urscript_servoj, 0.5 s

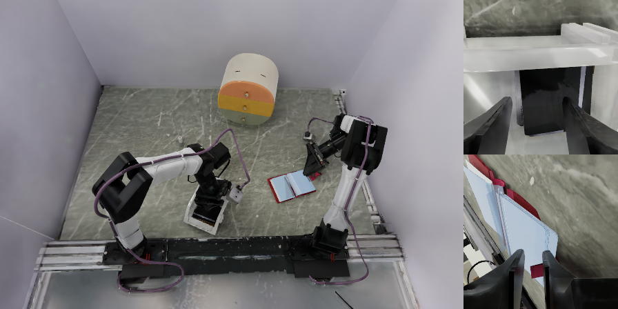R joints -18 137 94 -86 -39 -50, 291 -312 20, -25 76 -61, 18 -58 -80, 18. L joints -47 101 64 -53 28 63, 156 59 43, -34 -32 -88, -90 39 20, 42. Camera -175 35 938, 51 -5 -86, -3 -100 4
servoj([-0.3212, 2.3876, 1.6399, -1.4938, -0.6881, -0.8724]) # right
rq_move(204) # right
servoj([-0.8283, 1.7551, 1.1121, -0.9201, 0.4809, 1.1055]) # left
rq_move(139) # left

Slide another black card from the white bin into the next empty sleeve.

rq_move(201) # right
servoj([-0.8240, 1.8215, 1.1226, -0.9293, 0.4646, 1.1196]) # left
rq_move(161) # left
